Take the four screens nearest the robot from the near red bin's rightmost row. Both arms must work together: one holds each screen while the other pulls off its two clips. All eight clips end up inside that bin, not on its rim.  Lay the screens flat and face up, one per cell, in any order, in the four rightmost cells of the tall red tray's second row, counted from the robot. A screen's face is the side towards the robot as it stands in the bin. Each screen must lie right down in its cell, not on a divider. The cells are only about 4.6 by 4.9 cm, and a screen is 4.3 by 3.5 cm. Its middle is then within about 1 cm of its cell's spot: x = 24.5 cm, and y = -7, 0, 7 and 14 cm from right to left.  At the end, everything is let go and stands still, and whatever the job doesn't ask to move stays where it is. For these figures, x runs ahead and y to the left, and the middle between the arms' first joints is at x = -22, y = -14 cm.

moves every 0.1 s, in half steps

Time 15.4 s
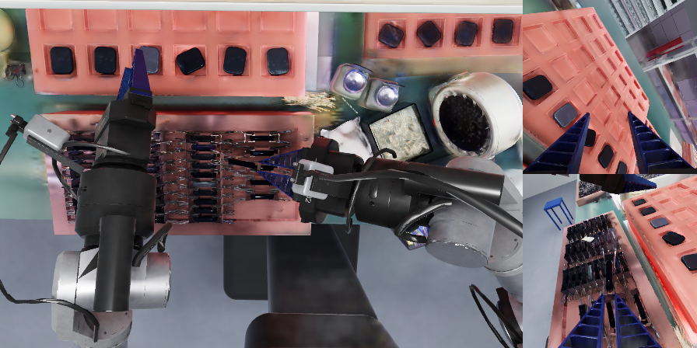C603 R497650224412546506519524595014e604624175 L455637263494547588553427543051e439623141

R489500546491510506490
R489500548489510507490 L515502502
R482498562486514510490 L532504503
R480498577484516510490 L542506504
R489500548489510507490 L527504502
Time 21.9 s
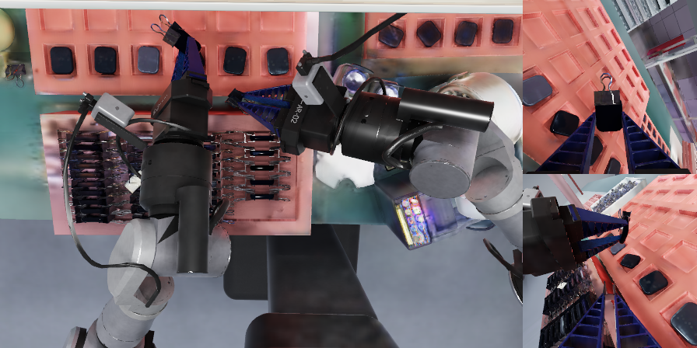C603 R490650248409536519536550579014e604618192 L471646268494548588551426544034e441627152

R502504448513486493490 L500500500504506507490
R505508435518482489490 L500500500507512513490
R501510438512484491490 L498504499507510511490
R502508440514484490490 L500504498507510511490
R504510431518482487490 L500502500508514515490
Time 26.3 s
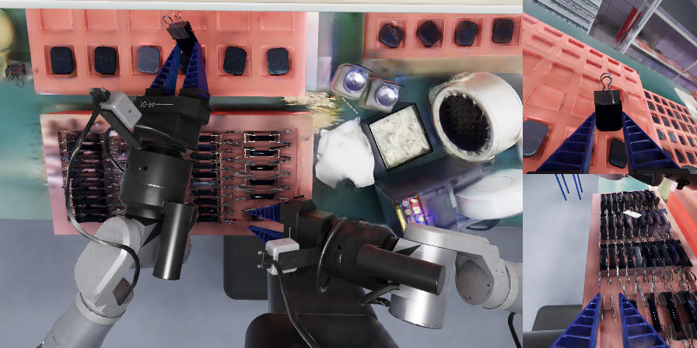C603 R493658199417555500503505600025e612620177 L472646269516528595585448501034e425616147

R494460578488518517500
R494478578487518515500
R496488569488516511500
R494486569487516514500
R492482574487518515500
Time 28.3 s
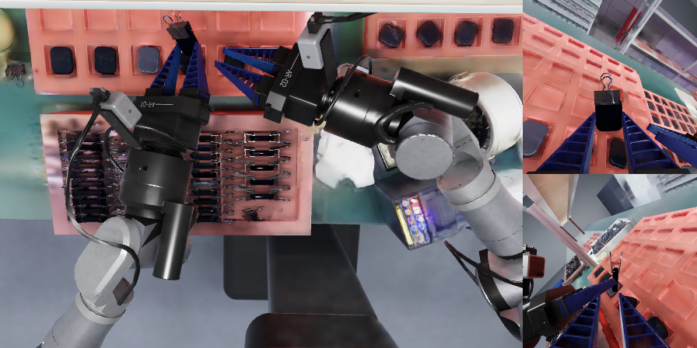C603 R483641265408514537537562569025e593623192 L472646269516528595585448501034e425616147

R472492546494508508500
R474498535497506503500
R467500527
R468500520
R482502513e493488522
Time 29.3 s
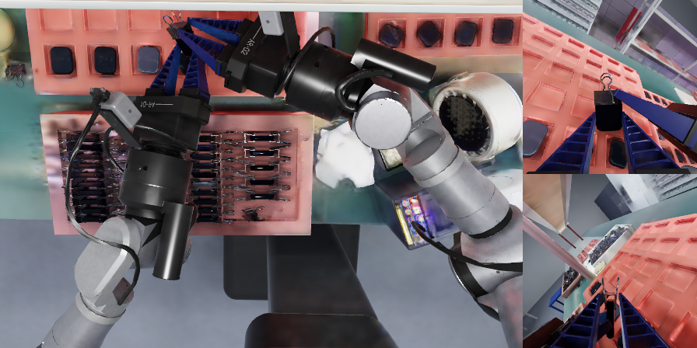C603 R471642274409513540538564566025e581620200 L472646269516528595585448501034e425616147

R488498509e496488517
R488498509e498486519
R491502504
R496500501
R498498500
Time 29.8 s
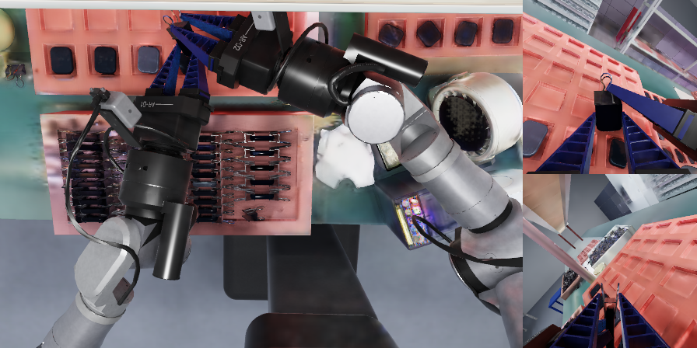C603 R469642275409513540538564566025e580618203 L472646269516528595585448501034e425616147

hold
hold
R499498502500500500481
R500498502498500500481
R500500500498500500491
R500500498500500500494
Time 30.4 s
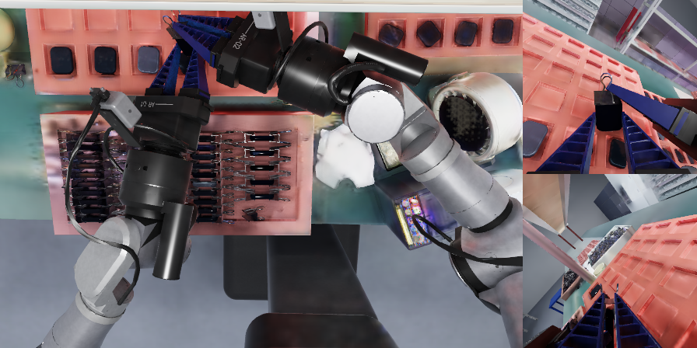C603 R469642276409513540538565566014e580618203 L472646269516528595585448501034e425616147

R500500498500500500494
R500500500500500500494
R497496505
R494492510
R493488514
R494484518 L503502497
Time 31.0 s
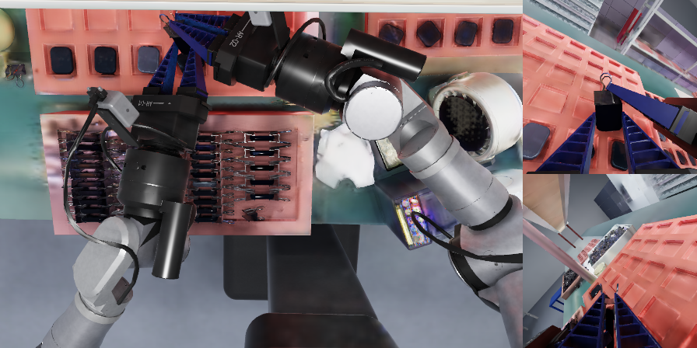C603 R468641276409514539538565566014e579617204 L471646269515528595586449502034e425616147

R492480525 L507502496
R491476531 L509504496
R491480529e493476529
R493482529e493474529
R524482521
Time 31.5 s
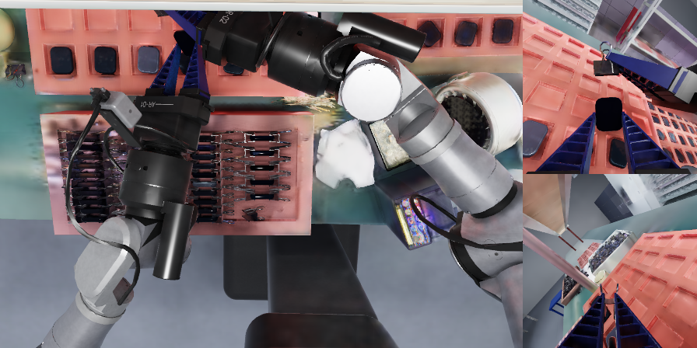C603 R466635283409513540538565566014e578613209 L472647269516528595585448501034e424616147

R554476511
R547484507
R543498491503496497490 L491504504494502508490
R560504483505494495490 L484506510487502514490
R556502492503498497490 L484500512491502513490
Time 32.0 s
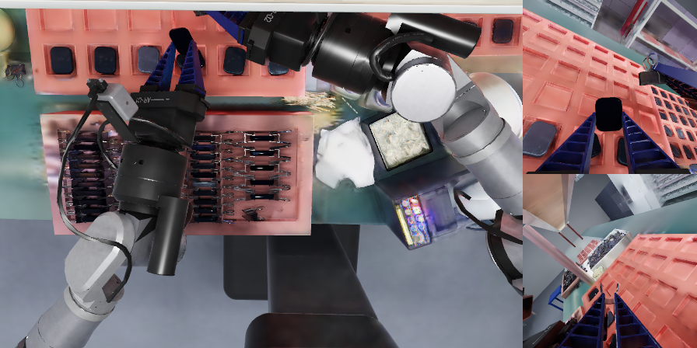C603 R480633282409515538538562568014e590612209 L470648270515535593588453504034e420613152

R538516478507492494490 L490500509492504510490
R536534462512488489490 L485506508490504511490
R542542461509488487490 L484502512491504513490
R535534450511488487490 L484504512489504513490
R531528443511488487490 L484502512488504511490
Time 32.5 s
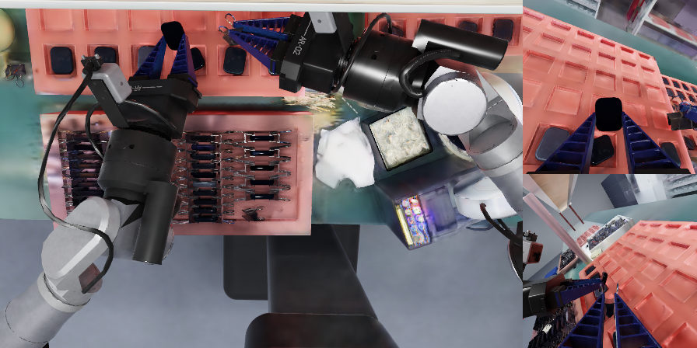C603 R489641271407521529536551578014e599613204 L467650272514545588592462505034e413607161

R526528438511486487490 L484502512490504511490
R521522435511486487490 L482502513491504513490
R518518432511486487490 L480506511489502513490
R516514430512486489490 L480506511489502513490
R518512430512486489490 L482506511489502513490
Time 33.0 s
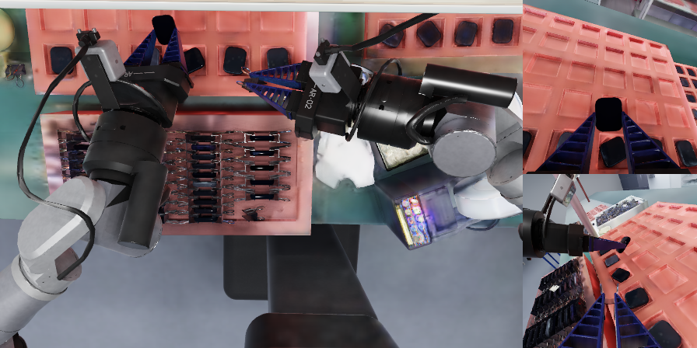C603 R494646254406529520530538587014e609611199 L463651274512556582596472505034e409600171

R517514428511486487490 L481504513489502513490
R516512430511486487490 L481504513489504513490
R516512430511486487490 L479504514491504513490
R516512430512486489490e527494475 L478504512491502513490
R515512428512486489490e524498473 L478506512489502513490
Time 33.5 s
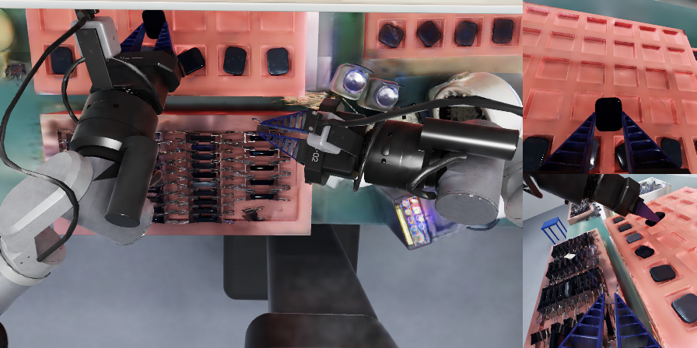C603 R498649236408539512522524594014e618608194 L459653276508565576598483504034e407595179

R516512430511488487490 L481504513489502513490
R516512430511486487490 L479504514489502513490
R515512426510486489490 L478504512489502513490
R517512428509486487490 L476508512489502513490
R517512426509486487490 L481512513489502513490
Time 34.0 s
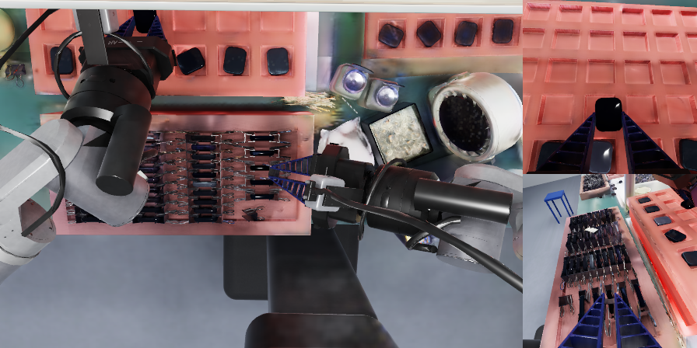C603 R503652219413549505513512598014e623606189 L455655279502573568600495502034e408592186

R516510430512486489490 L479512514491502513490
R517514428512486489490 L486514512493502506490
R517516428509486487490 L490516509497500503490
R514516433507488488490 L496516507499500502490
R508524451506492492490e502514465 L497508505
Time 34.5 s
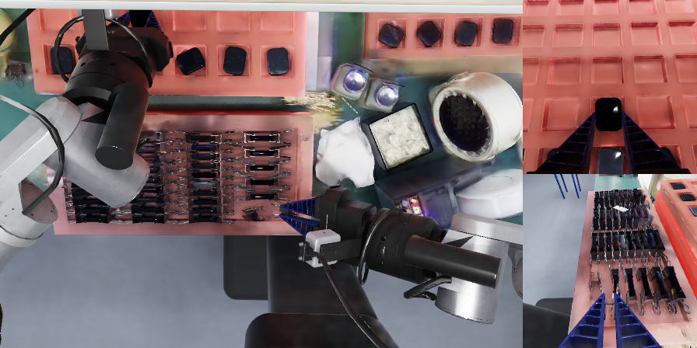C603 R507656202418557500501501600014e626607182 L452659280500576564600499501034e409592189

R504532466e498516466 L497502503
R503532477
R504526483500500498490
R501522489
R501520496
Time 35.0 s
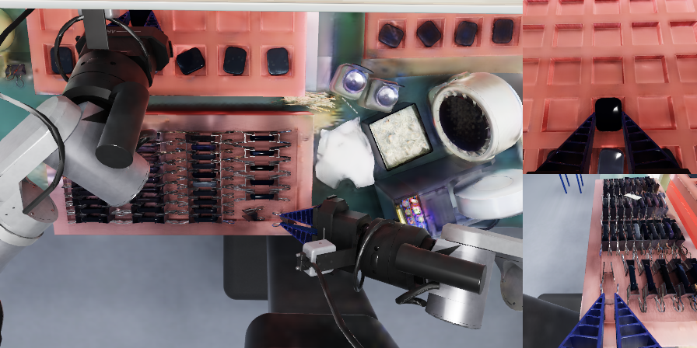C603 R507663197419559500500500600014e625609177 L452659281500576564600499501034e409592189

R500518498
R500514498
R500512498
R502512500
R501512498
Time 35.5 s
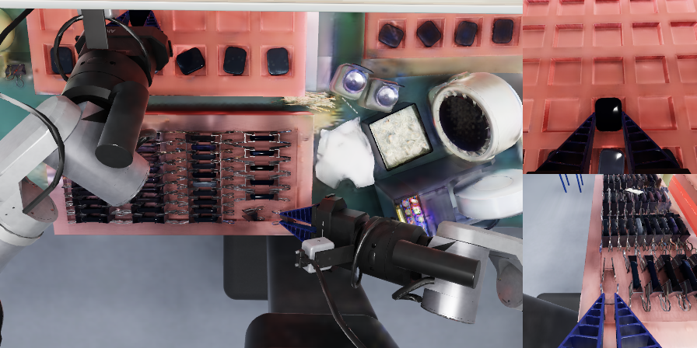C603 R507666196419559500500500600014e625610176 L452659281500576565600500501034e409592189

R500512498
R500508500
R500504502
hold
hold
R500502500500500500514
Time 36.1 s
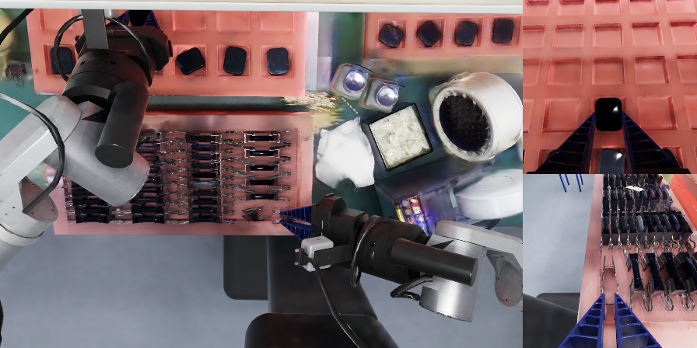C603 R507667196419559500500500600015e625610176 L452659281500576565600500501034e409592189

R500502500500500500508
R500500500500500500505
hold
hold
hold
R503486503 L501506504
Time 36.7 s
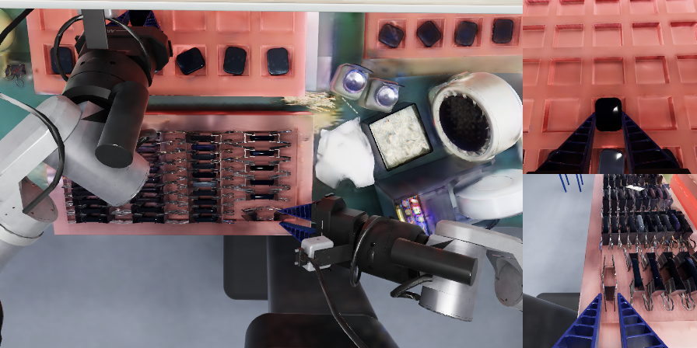C603 R507667196419559499500501600022e625610176 L452659281500576565600500501034e410592189

R507470504 L499512506498502500490
R503474522 L503516503
R500488533 L502514500
R500496535 L503512497
R501498522 L501508498
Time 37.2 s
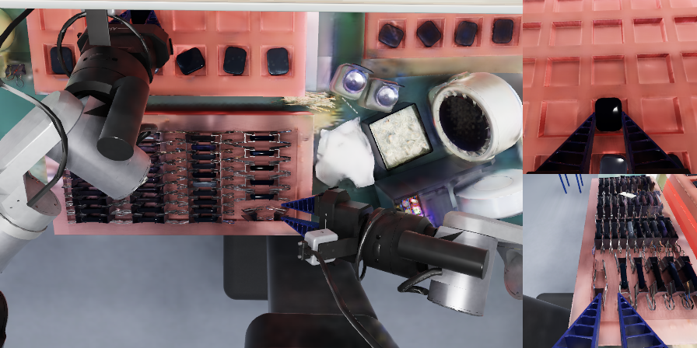C603 R508663201419559499500501600022e625608180 L452662282500577564600500500034e410593190

R500500518 L501506498496500499490
R498504519 L501506498494500499490
R498504519 L501502498494500499490
R500502516 L503502497
R499502515 L501502498494500501490
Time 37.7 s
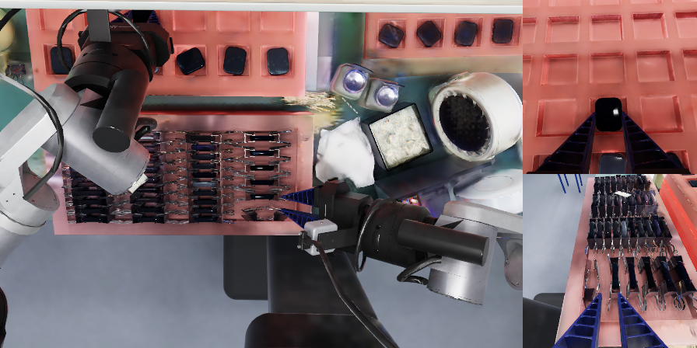C603 R508664204419559499500501600022e625608183 L452663281500579561600500500034e411592192

R499502515 L499504496494500499490
R499500511
R500500508 L500504500485500499490
R499500506 L500506500475500500490
R499500504 L501502504485498499490
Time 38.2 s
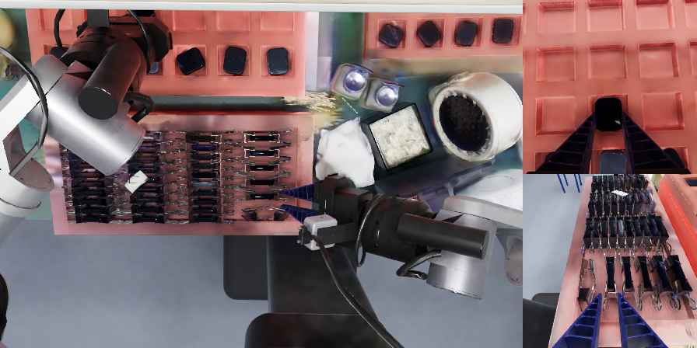C603 R508664205419559499500501600022e624608184 L452663281501586551600500499034e412591196

hold
L501504496
hold
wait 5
R500504500 L500500500498500500514
R500508500 L500500500498500500505
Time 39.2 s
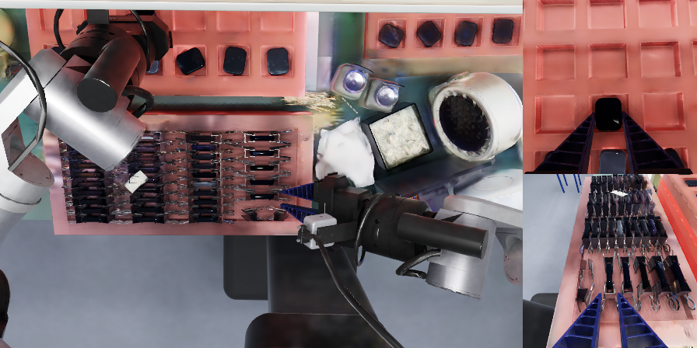C603 R508664206419559500500500600022e624608184 L452664281500587550600499500038e413591197

R500510500
R501512496
R501512494
R501514494
R499510494
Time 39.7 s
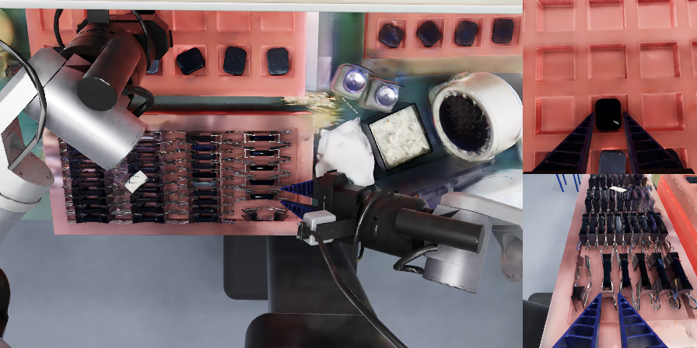C603 R508667207419559500500499600022e624608184 L452664281500587550600500500039e413591197

R499506494 L500496500
R499504494 L500492498
R499506494 L501488496
R497506495 L501486498
R497506495 L501486498
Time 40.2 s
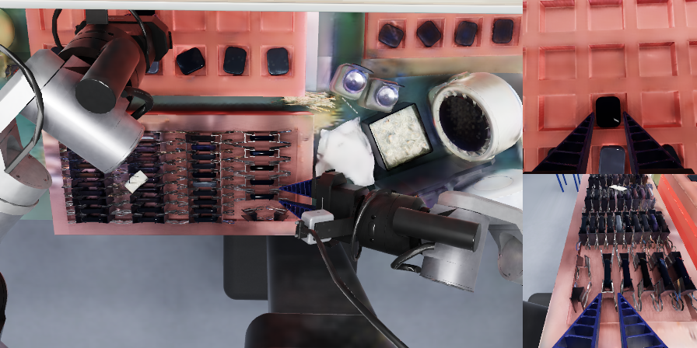C603 R507668206419559500500500600022e623609184 L452662280500587549600500500039e413590197

R497504495 L500486498
R499504494 L500486498
R499504494 L501486498
R497504495 L501486498
R496502493 L501486498
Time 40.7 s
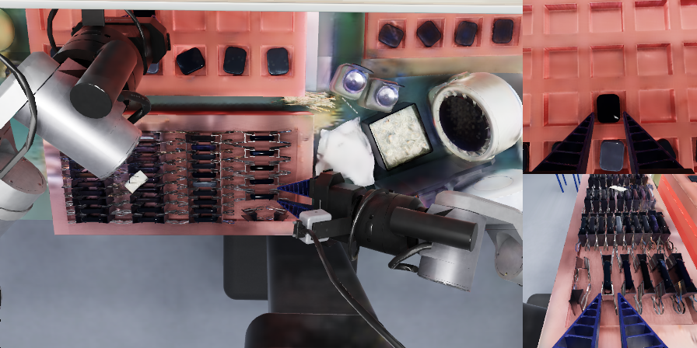C603 R506668206419559500500500600022e622610184 L452659279500587549600500500039e412589196

R498504492 L500486498
R498504492 L501486498
R499502494 L500490500
R501502494 L500496500
R501502494
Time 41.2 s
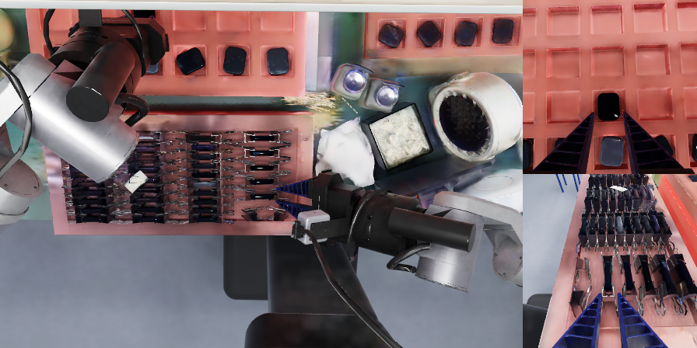C603 R506668206419559500500500600022e622610183 L452658279500587549600500500039e411588196

R501502494
R501502496
hold
hold
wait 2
R500500500500500500485 L502500500502500500511
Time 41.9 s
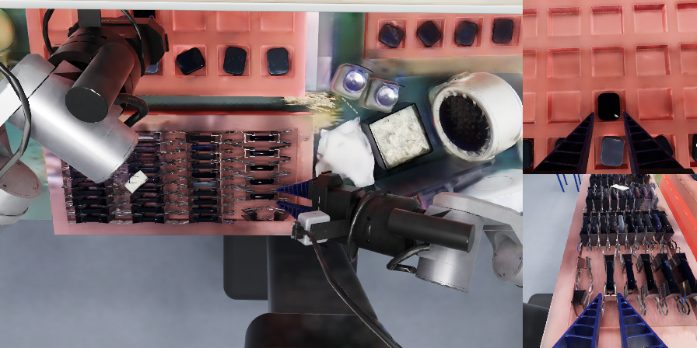C603 R506668206419559500500500600018e622610183 L452658279500587550600500500041e411588196

R500500500500500502485 L502500500500500500511
R500500500500500502493 L500500500500500500507
R500502500500500500494
R500500500500500500494
R500500500500500500494
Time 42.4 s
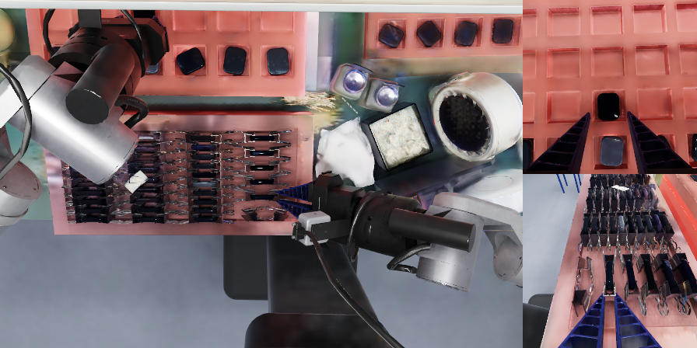C603 R506668205419558500500500600014e622610183 L452658279500587550600500500049e411588195

hold
R500474500 L506488492508490490500
R500450500 L513478485516480480500
R496432507 L515476478518478479500
R497430511 L517476475517476477500
R487438532495506505490 L517476477515478478500
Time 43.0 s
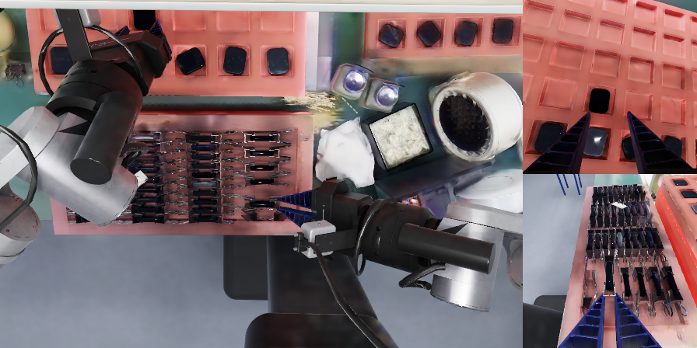C603 R505656206419558499501502600014e623608186 L455652275504578562596481518049e407589187

R480450552490512509490 L513480478514482480500
R485468549492510508490 L511486485511488487500
R484484553490512509490 L509488485509488487500
R477492565486516512490 L511484485511484485500
R476494570486516512490 L512484483511484485500
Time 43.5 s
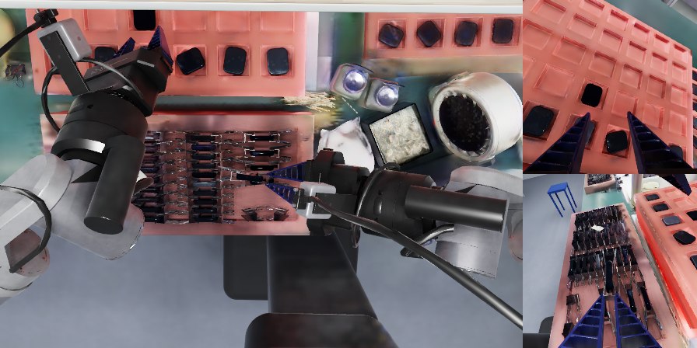C603 R500650219414551502511515598014e620608192 L457647272504570571589465529049e406593178

R478496571484516510490 L512484483511484485500
R477496574484518512490 L512484483512484483500
R476496572486516512490e468518512 L512486483511486485500
R478496569484516510490 L513486485511484485500
R477496574484518510490 L513484485510482483500
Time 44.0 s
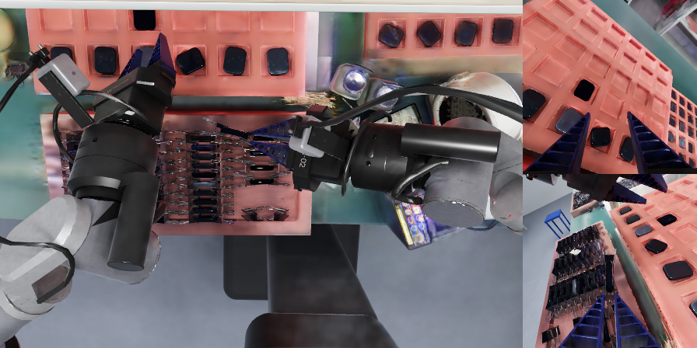C603 R494650236410543508523532592014e612611196 L460643268502561579578449537049e408600170

R478496569486516512490 L512486483510486483500
R478494569484516512490 L512486483511484485500
R477494574482518513490 L514486482512482483500
R478494569486516510490 L517488484510486483500
R474494560484518510490 L524498482511486485500
